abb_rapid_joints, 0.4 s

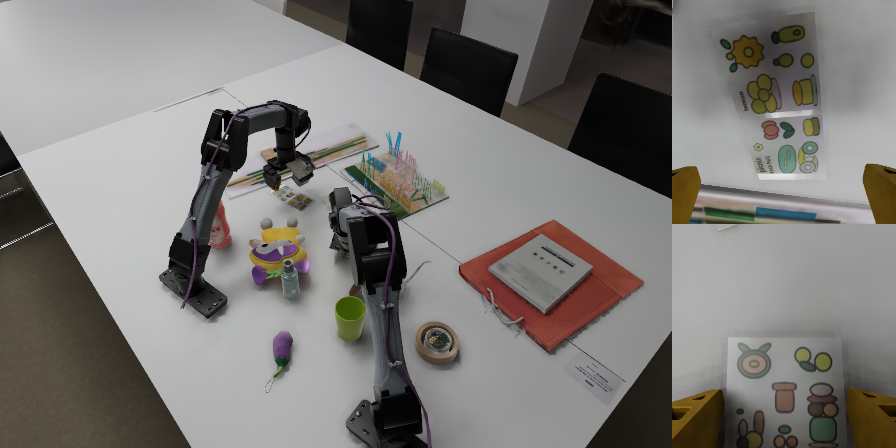R joints 49 133 99 -32 15 30, 377 65 17, 45 12 -88, 28 -96 1, 67. L joints 9 134 116 -73 0 107, 447 382 62, -1 0 -100, -99 14 1, 91. Camera -357 -445 956, 57 45 -69, 62 -78 0
T_ROB_R: MoveAbsJ [49.3,133.4,98.5,-31.6,15.2,29.9], vmax, fine, tool0;
T_ROB_R: g_MoveTo 67.1;
T_ROB_L: MoveAbsJ [8.8,133.8,116.0,-72.6,0.0,107.3], vmax, fine, tool0;
T_ROB_L: g_MoveTo 90.7;

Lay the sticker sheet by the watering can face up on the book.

T_ROB_R: MoveAbsJ [41.6,131.6,106.8,-38.9,14.6,27.2], vmax, fine, tool0;
T_ROB_R: g_MoveTo 56.1;
T_ROB_L: g_MoveTo 90.5;
